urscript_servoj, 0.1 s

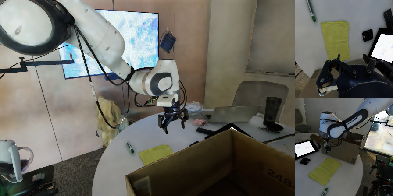R joints 11 48 2 -81 -6 136 115, 742 146 202, 12 -2 -99, 98 -17 12, 87. Camera 367 -367 585, 40 86 -31, 90 -43 -5
servoj([0.1835, 0.8407, 0.0289, -1.4138, -0.1070, 2.3735, 2.0008])
rq_move(0)

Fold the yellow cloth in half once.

halt
